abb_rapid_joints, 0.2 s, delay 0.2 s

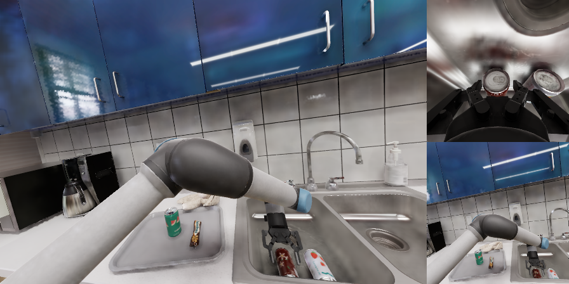R joints -220 -27 60 -89 -115 -32, 531 -405 -98, -66 0 -75, 0 -100 0, 76. Camera 47 -309 429, 97 22 -11, 20 -97 -14
MoveAbsJ [-219.9,-26.9,59.6,-88.8,-115.0,-32.0], vmax, fine, tool0;
g_MoveTo 76.1;

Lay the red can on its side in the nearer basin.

MoveAbsJ [-221.3,-37.6,67.6,-93.8,-111.0,-36.3], vmax, fine, tool0;
g_MoveTo 75.9;
